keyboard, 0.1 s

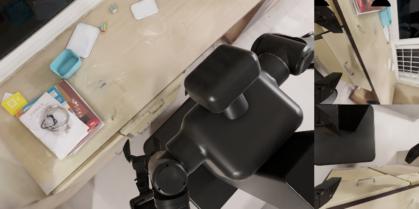R 179 1102 210, -32 90 -30, -68 0 73, 108. L -77 1077 58, -14 50 85, 99 0 17, 108. Camera 1296, 0 98 19, 100 0 0

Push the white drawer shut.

esc
